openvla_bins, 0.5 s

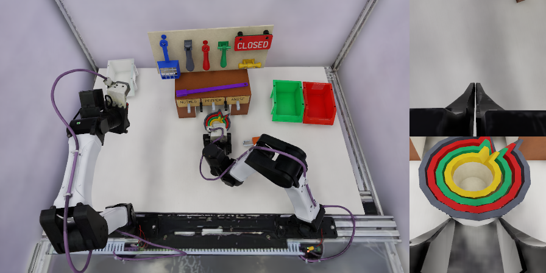R 52 5 1065, 1 -73 68, 100 -5 -6, 53. L -268 -47 901, 21 -25 94, 96 21 -16, 0. Camera 957, -3 -49 -87

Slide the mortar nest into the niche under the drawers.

129 128 128 129 128 128 157 128 128 128 128 128 128 0
